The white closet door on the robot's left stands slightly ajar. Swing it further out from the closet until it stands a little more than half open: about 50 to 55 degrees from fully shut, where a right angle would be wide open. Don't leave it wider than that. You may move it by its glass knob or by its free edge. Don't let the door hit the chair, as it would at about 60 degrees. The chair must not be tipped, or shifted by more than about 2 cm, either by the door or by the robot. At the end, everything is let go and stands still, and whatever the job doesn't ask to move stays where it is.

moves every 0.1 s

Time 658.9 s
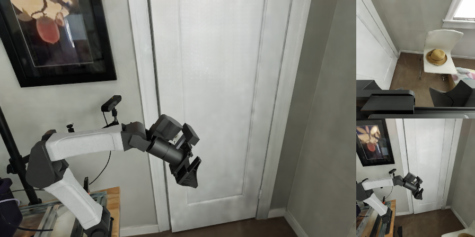C523 R507611379574565517522501402074

R496503510504501500500
R493506520508502499500
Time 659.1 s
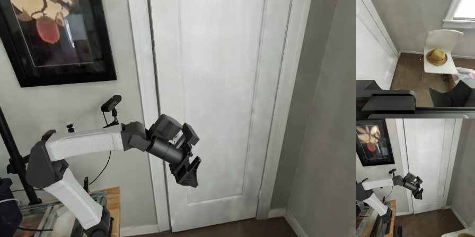C523 R507610381575564518522503402074

R488510532513504499500
R484517538516505501500
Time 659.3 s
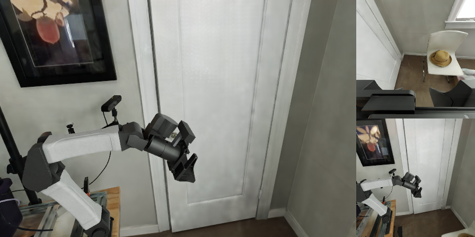C523 R505610387576561523522509403074

R486520534516507502500
R488520534517508502500
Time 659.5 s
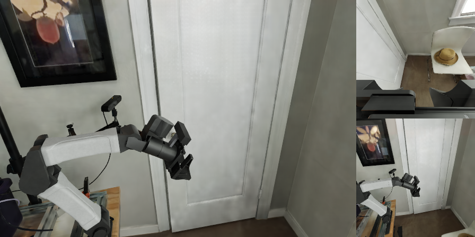C523 R502612392576560526522515403074

R489518534518510501500
R489516533517509500500
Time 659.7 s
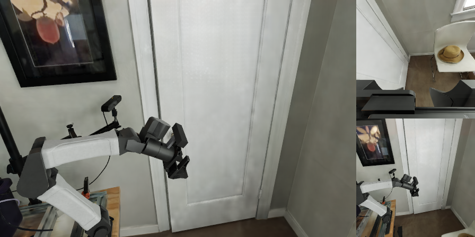C523 R499615399576557530519524405074

R490515534518509500500
R490515534518510500500
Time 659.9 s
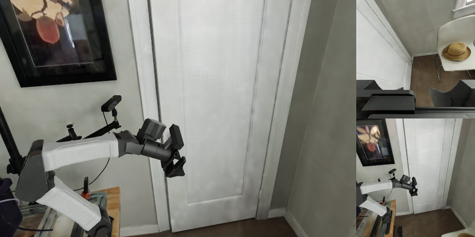C523 R497617405577554532516532407074

R491514532517510500500
R490515533518510500500
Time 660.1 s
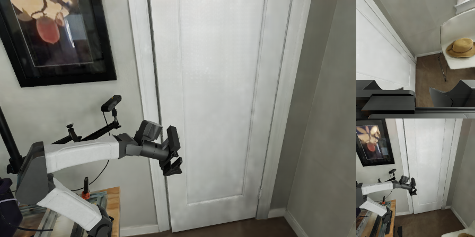C523 R495618412578552535514540409074

R491515533518511499500
R492514530517510499500
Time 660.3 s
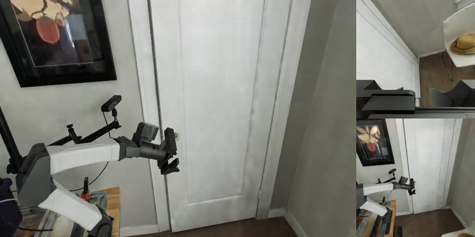C523 R492620418579548537512547413074

R492514532518510499500
R494514533519511499500
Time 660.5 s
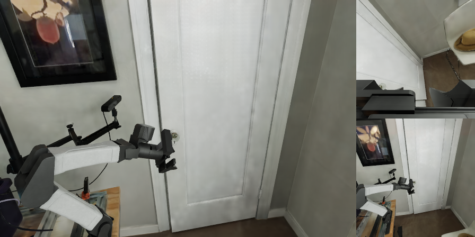C523 R490621423581544539510555417074

R494517532517510500500
R493520532517510501500
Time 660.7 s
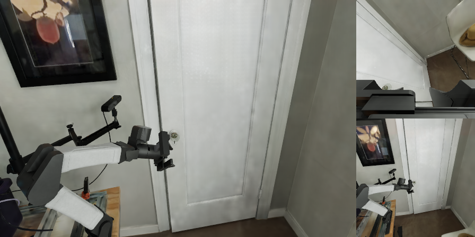C523 R488623430582540541509562422074

R493519532517511501500
R493518530517510500500
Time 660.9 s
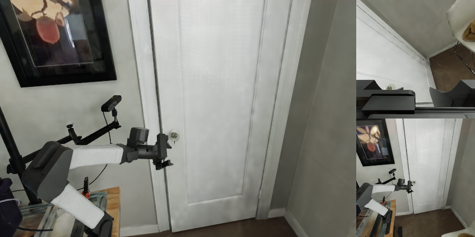C523 R486624436583537542506568427074

R492518531517510500500
R493518531518510499500
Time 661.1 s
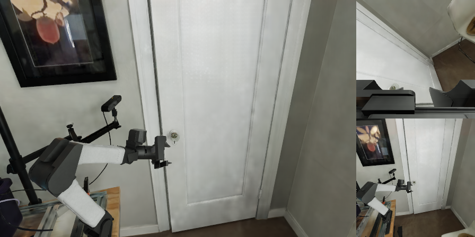C523 R485626440584534542505572431074

R493516530517510499500
R492516530518510499500
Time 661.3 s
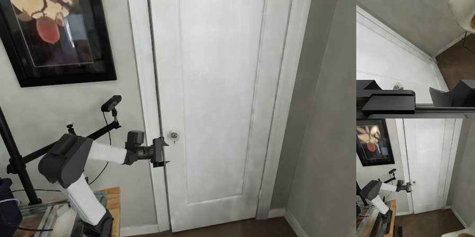C523 R482629448586529542503579439074

R492515530519510499500
R492514528518509499500
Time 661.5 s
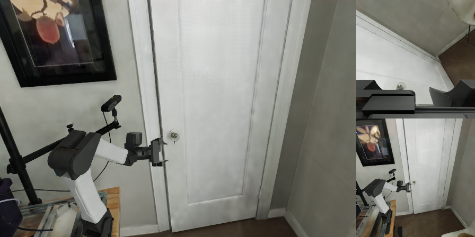C523 R481630452587526542502583444074

R492514529518509499500
R492510531520510499500
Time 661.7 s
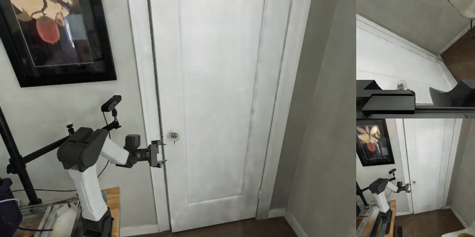C523 R478635459588523541501587451074

R493506531520509499500
R492503534521509499500
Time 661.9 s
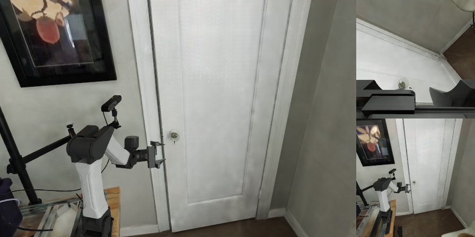C523 R476637463589520541500590456074

R492502534522509498500
R493504531520509498500
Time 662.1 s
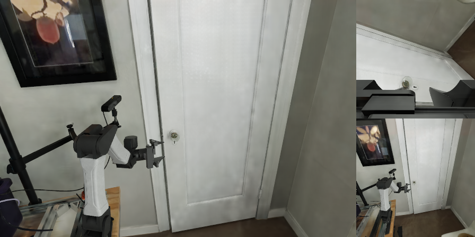C523 R474637471591514539499595468074

R492507529519508499500
R493507524517508499500
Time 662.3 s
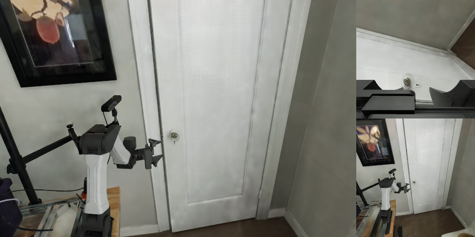C523 R472638477592510538499597476074

R494506522515507499500
R494507518513506499500
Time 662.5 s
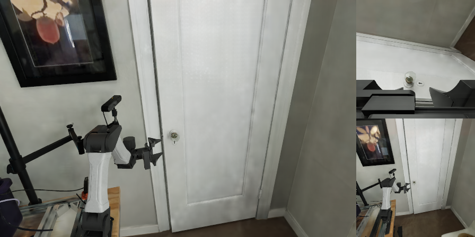C523 R471638481593506536500599484074

R496508510509505500500
R497509507507505500500
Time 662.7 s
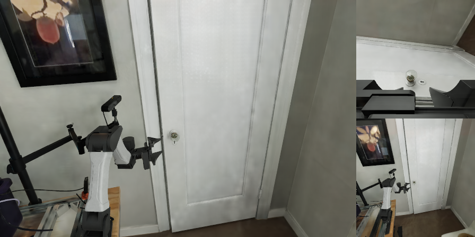C523 R470638484594504535500599490074

R498510506505504500500
R497512507504503500500
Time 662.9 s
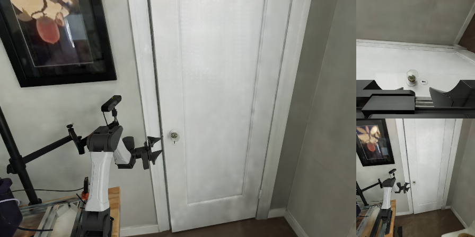C523 R470638485594502534500600494074

R497514506502503500500
R496515506501503500500
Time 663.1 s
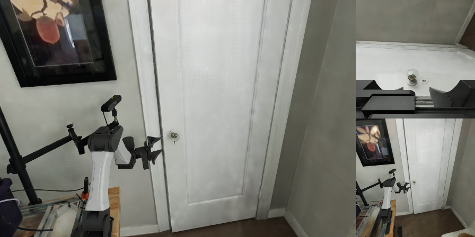C523 R470638486594501533500600496074

R496514506501502500500
R496515506501502500500
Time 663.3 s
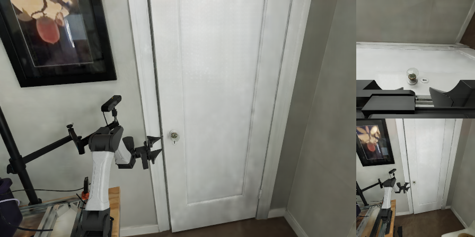C523 R469638488595501532500600498074

R497515503
R499515501
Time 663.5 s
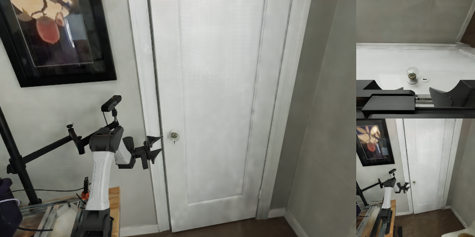C523 R469638489595500532500600500074

R499514499
R499513498
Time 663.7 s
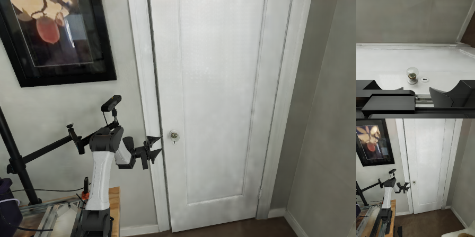C523 R469638489595500531500600500074

R499514499
R499514499
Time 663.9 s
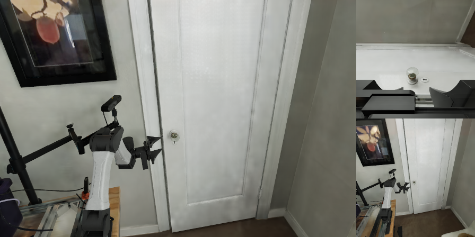C523 R469639489595500531500600500074

R499513499
R499509499
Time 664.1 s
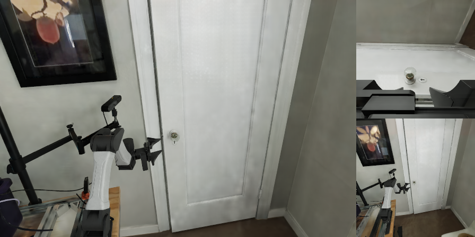C523 R469641488595500531500600498074

R499504499
hold
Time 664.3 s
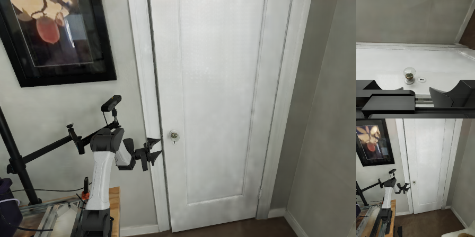C523 R469642488595500531500600498074

hold
R512494505
R524487510
R532481515
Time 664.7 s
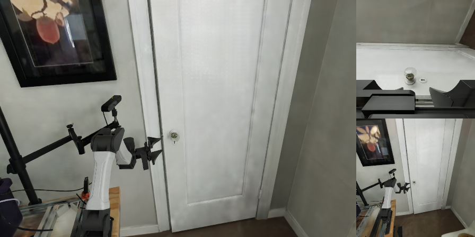C523 R471640490595500530500600499074

R539481516
R537486515
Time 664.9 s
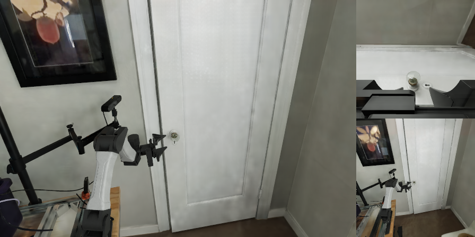C523 R478636492596500528500600500074

R529491514498497501500
R522495513497497501500
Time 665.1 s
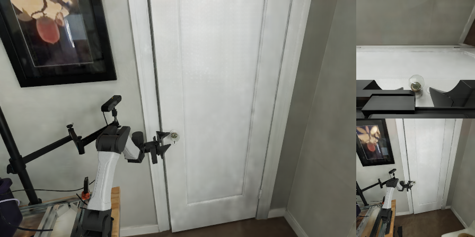C523 R483634493596499528500600501074

R517500512496497501500
R514502510496497501500
